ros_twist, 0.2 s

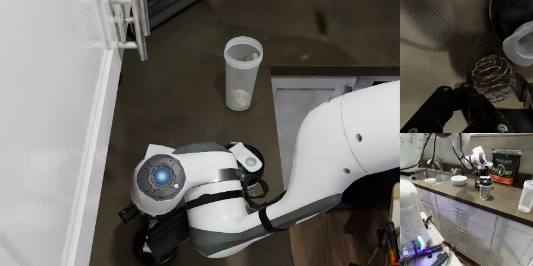R 702 41 25, 26 -27 -93, 58 81 -8, 51. Camera 448 437 906, 19 -56 -80, -95 -32 0

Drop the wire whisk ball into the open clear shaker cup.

twist: {linear: {x: 0.002, y: 0.001, z: 0.000}, angular: {x: 0.00, y: 0.00, z: 0.00}}
gripper: {position: 0.011}
